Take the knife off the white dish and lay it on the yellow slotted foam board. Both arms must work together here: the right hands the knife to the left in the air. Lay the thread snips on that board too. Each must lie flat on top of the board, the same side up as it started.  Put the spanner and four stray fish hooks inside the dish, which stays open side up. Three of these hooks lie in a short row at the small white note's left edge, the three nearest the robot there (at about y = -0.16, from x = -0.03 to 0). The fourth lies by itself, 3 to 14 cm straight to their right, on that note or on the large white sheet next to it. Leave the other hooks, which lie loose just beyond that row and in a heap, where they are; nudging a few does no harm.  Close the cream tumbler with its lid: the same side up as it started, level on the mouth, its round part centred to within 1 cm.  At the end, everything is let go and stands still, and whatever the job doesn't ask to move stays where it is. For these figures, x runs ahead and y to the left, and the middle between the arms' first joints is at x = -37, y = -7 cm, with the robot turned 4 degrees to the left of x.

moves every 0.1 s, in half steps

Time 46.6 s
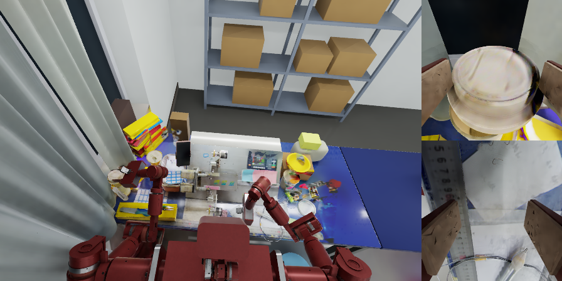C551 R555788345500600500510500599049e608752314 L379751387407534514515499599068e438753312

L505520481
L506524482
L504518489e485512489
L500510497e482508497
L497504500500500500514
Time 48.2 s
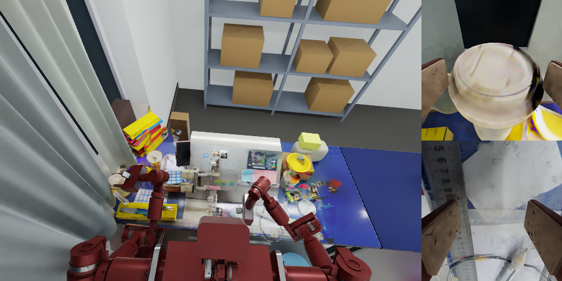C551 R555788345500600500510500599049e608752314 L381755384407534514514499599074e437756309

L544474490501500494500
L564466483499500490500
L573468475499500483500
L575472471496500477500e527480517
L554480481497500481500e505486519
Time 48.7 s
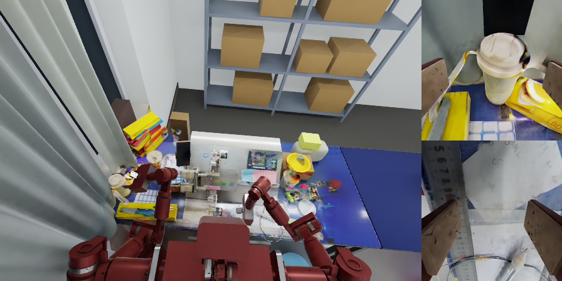C551 R555788345500600500510500599049e608752314 L397747378412547513514499599074e445752311

L531488490499500490500
L513494494
L504498499
hold
hold
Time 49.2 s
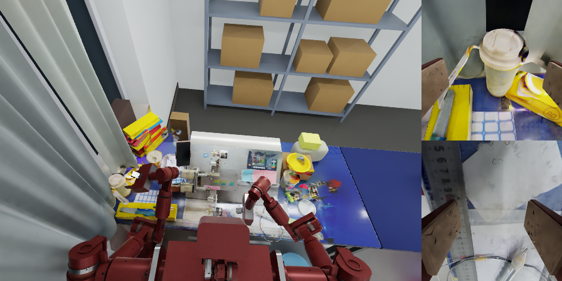C551 R555788345500600500510500599049e608752314 L400746377414549513514499599074e446751312

R494506502500500500491
R487512503500500500491
R475522508500500500483
R464528510500498500485
R470522507500498500488
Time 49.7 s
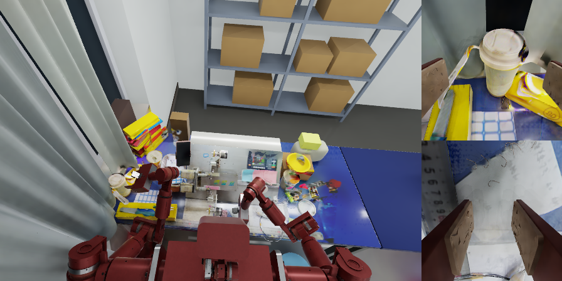C551 R550793347500600501510499599026e605752314 L400746377414549513514499599074e446751312

R480516504500500500492
R490508503
hold
hold
hold
R500510500
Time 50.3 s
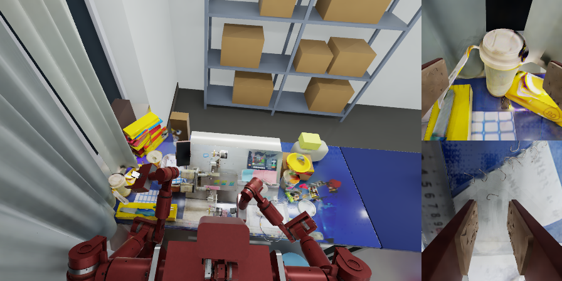C551 R548795348499600501510499599021e603752314 L400746377414549513514499599074e446751312

R499522498
R499522498
R499518498
R500512500
R500508500
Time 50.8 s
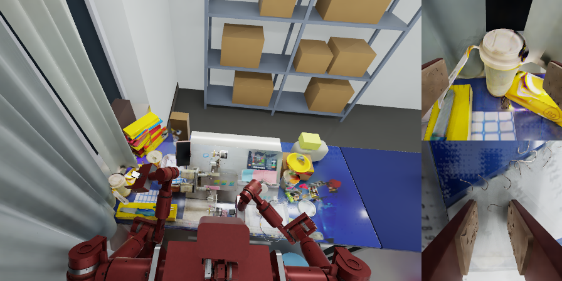C551 R547799347499600501510499599021e603754312 L400746377414549513514499599074e446751312

R500504500
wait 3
R500500500
R500498500
R500498500500500500495
R500500500500500500495
R500500500500500500495
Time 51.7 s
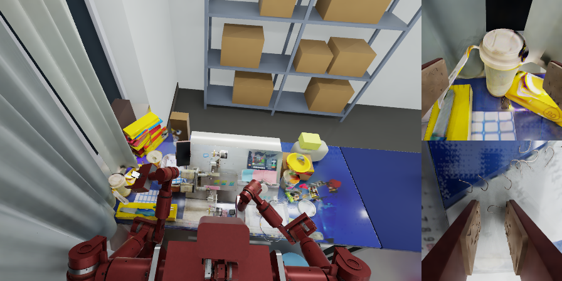C551 R547799347499600501510499600016e603754312 L400746377414549513514499599074e446751312

R500498500500500500495
R500498500500500500495
R500500500500500500495
R500500500500500500495
R500500500500500500495
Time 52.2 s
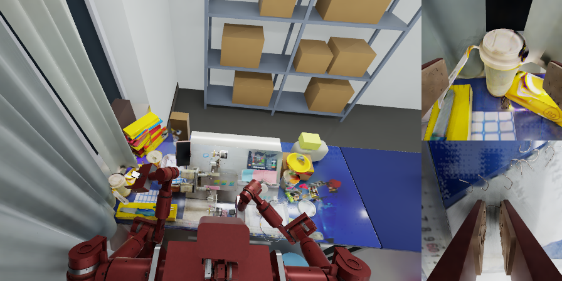C551 R547799347499600501510499600009e603754312 L400746377414549513514499599074e446751312

R500500500500500500495
R500500500500500500495
R500500500500500500495
R500500500500500500509
hold
hold
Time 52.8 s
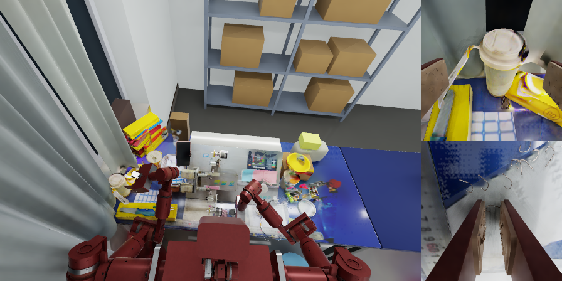C551 R547799347499600501510499600009e604754312 L400746377414549513514499599074e446751312

hold
R503488500
R507474499
R533460493500504500500
R557450487500508500500
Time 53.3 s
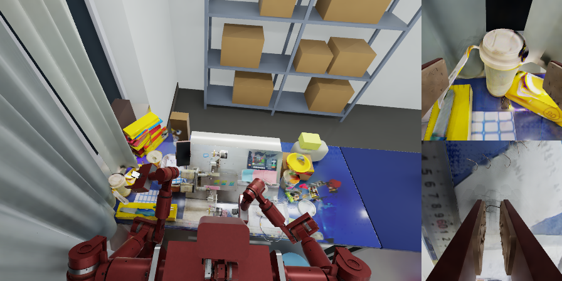C551 R552793346500600501512500599009e607753312 L400746377414549513514499599074e446751312

R588464487498524501500
R606482487498538501500
R621490485500546500500
R626492483500550500500
R629494486499550498500
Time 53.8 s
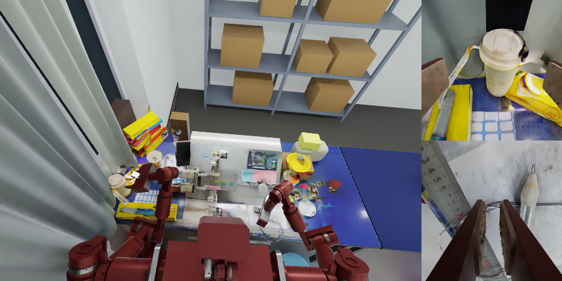C551 R582788343499600501548500588009e626756304 L400746377414549513514499599074e446751312

R629494489499548498500
R628496500500540500500
R630498509500536500500
R627502521500530500500
R625504528500524500500
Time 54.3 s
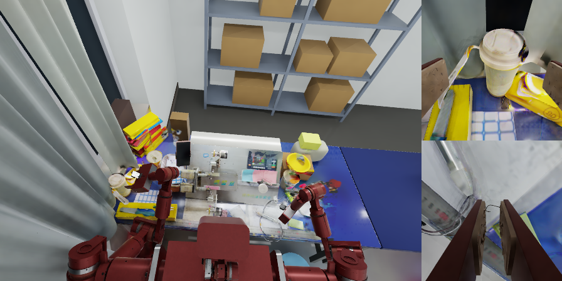C551 R615787345499600501574500567009e645753294 L400746377414549513514499599074e446751312

R625506537500518500500
R621508542500514500500
R610506541500514500500
R602504537500512500500
R571504526500508500500
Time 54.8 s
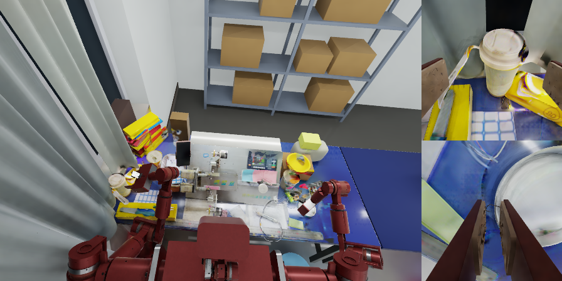C551 R643790355499600500582501558009e657747292 L400746377414549513514499599074e446751312

R544502515
R519500507
R507500502
hold
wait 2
R507514499
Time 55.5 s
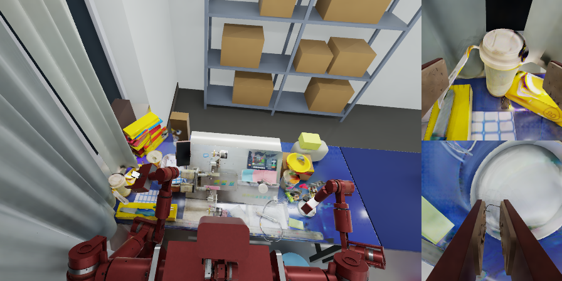C551 R647790357498600501582501557009e658745292 L400746377414549513514499599074e446751312

R514526498
R514534498
R510536499
R506522498499502498514
R502506499500502500511
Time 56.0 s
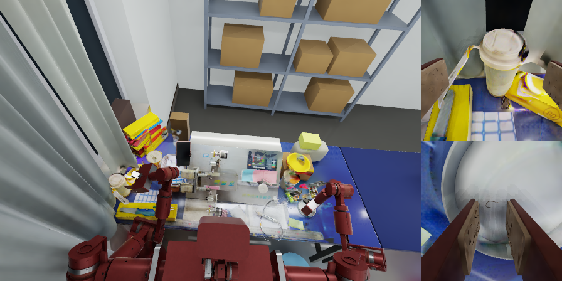C551 R650797357499600500583501556020e659746289 L400746377414549513514499599074e446751312

hold
hold
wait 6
R499486498
R499472498
R474466491500496500500
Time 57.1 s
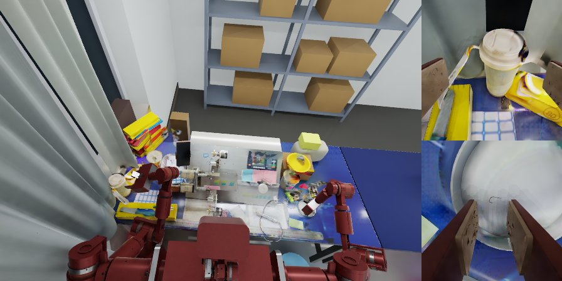C551 R649793356499600500583501556021e658746290 L400746377414549513514499599074e446751312

R449466483500492500500
R420478473500486500508
R399488467500482500508
R387492462500482500509
R383490460500482500507
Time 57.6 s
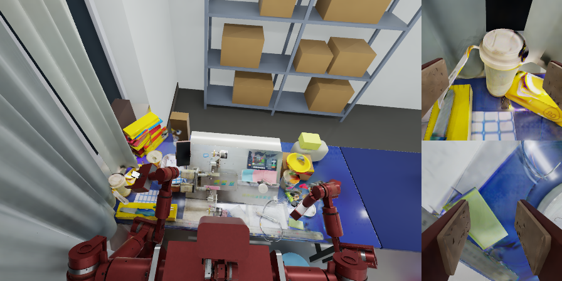C551 R626788348499600501575500566034e651750292 L400746377414549513514499599074e446751312

R381492464500478500507
R381494470500476500505
R378496479500472500500
R378496488500468500500
R375500497500464500500
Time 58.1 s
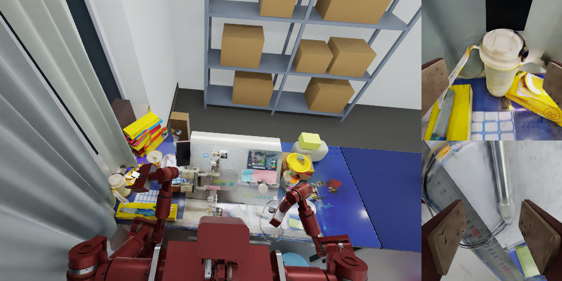C551 R593787341499600500555501583040e634755300 L400746377414549513514499599074e446751312

R375502506500460500500
R376502510500458500500
R375504513500458500500
R377506515500460500500
R377508515501460502500
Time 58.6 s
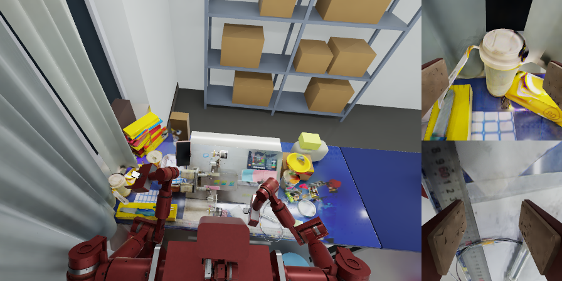C551 R561789344499600499521501598040e613754311 L400746377414549513514499599074e446751312

R389520514501472502500
R404532513500484500500
R437528509500492500500
R461518504
R483508501
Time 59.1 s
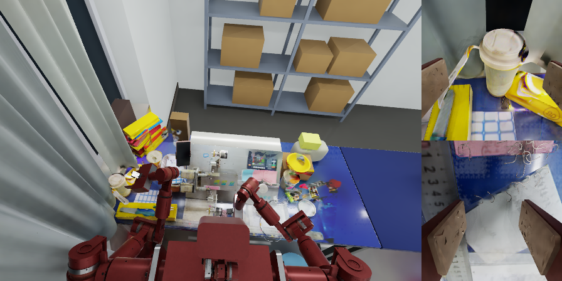C551 R543794346499600499510501600040e599752314 L400746377414549513514499599074e446751312

R494502499
hold
hold
R501512502
R501522502
R501522502500500500505
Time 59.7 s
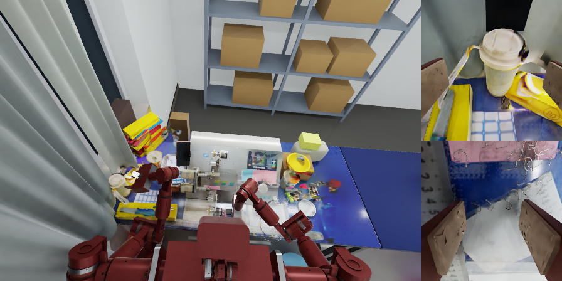C551 R542797347499600500510500600042e599752313 L400746377414549513514499599074e446751312

R503518500500500500505
R502512499
R500508500
hold
hold
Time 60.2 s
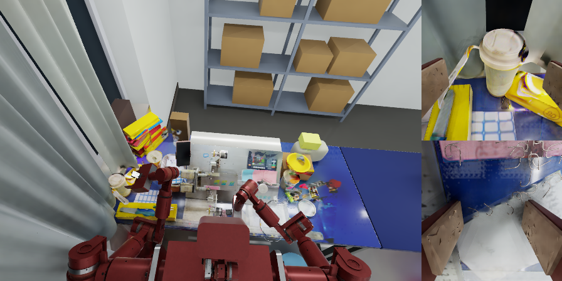C551 R542799347499600500510500600045e600753313 L400746377414549513514499599074e446751312

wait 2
R499500498
R500498500
R500498500500500500476
R500498500500500500476
R500498500500500500492
hold
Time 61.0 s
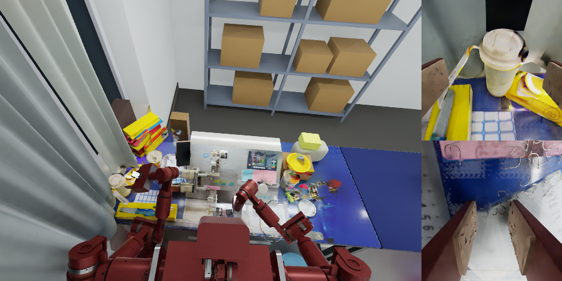C551 R542799347499600500510500600022e600753313 L400746377414549513514499599074e446751312

hold
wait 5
R500500500500500500495
R500500500500500500495
R500500500500500500495
R500500500500500500495
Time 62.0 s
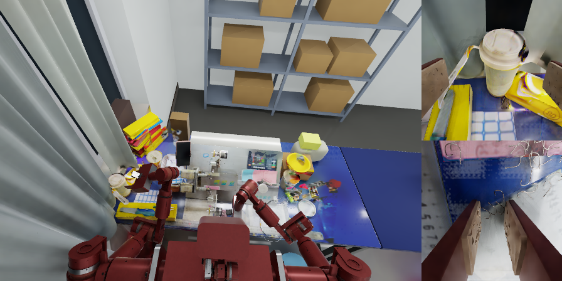C551 R542799347499600500510500600016e600753313 L400746377414549513514499599074e446751312

R500500500500500500495
R500500500500500500495
R500500500500500500495
R500500500500500500495
R500500500500500500495
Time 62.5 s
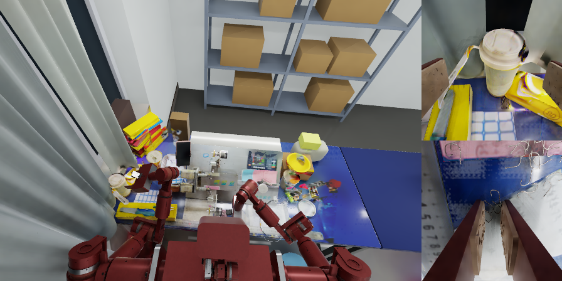C551 R542799347499600500510500600010e600753313 L400746377414549513514499599074e446751312

R500500500500500500495
R500502500500500500495
R500500500500500500509
hold
hold
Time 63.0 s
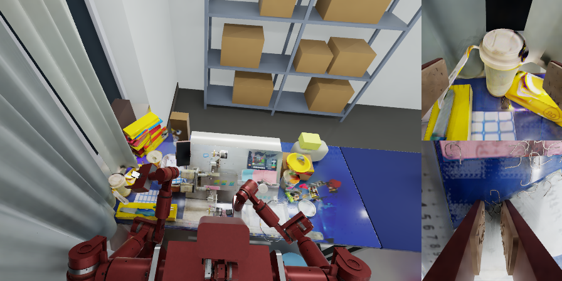C551 R542799347499600500510500600011e600753313 L400746377414549513514499599074e446751312

hold
R502490499
R503480500
R509474498
R513472497
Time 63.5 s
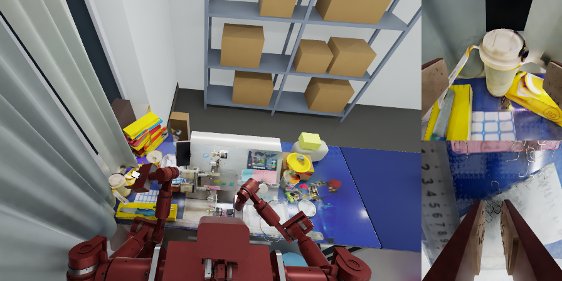C551 R544795346499600500509500600011e600752313 L400746377414549513514499599074e446751312

R509484498
R503496500
hold
hold
R513492497
R526484497
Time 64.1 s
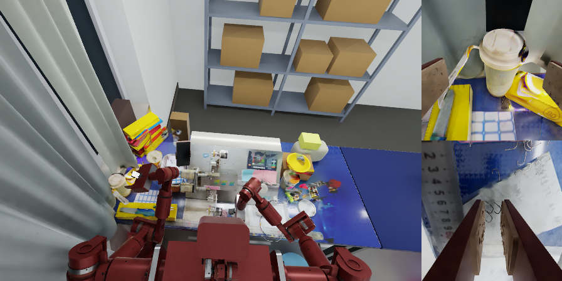C551 R546793346499600500510500600011e603752313 L400746377414549513514499599074e446751312

R565482493500514500500
R595480489500526500500
R618486485499538498500
R626490486499548498500
R631492485499550498500
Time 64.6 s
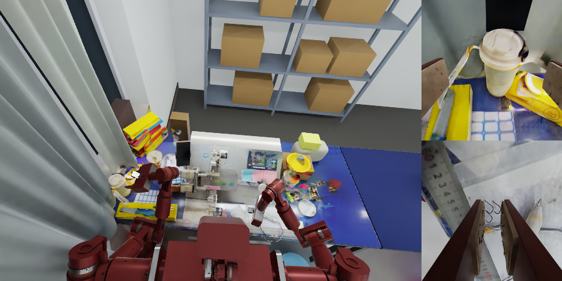C551 R574788343499600500541500591011e620755307 L400746377414549513514499599074e446751312

R631492485500548500500
R633494491502544499500
R632496496499542498500
R630498506499534498500
R631502513500528500500
